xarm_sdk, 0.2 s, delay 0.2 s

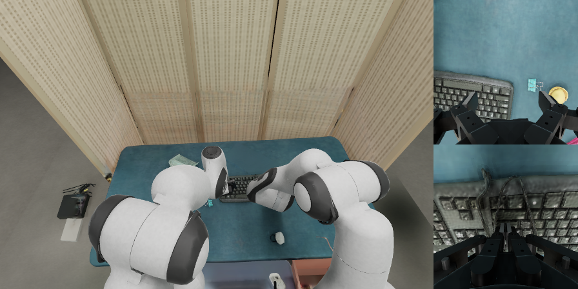R 545 -157 43, 40 3 -91, -7 100 1, 1. L 438 97 152, 6 -8 -99, -19 98 -9, 85. Camera -76 73 1077, 66 4 -75, 3 -100 -3
right.set_servo_cartesian([545.1, -157.1, 43.1, 179.5, 23.8, -176.2])
right.set_gripper_position(13)
left.set_servo_cartesian([437.5, 97.1, 152.4, -174.7, 2.4, -168.8])
left.set_gripper_position(846)

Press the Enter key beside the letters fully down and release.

right.set_servo_cartesian([547.7, -157.0, 37.6, 179.8, 23.9, -175.8])
right.set_gripper_position(2)
left.set_servo_cartesian([437.5, 97.2, 152.5, -174.8, 2.4, -168.9])
left.set_gripper_position(850)
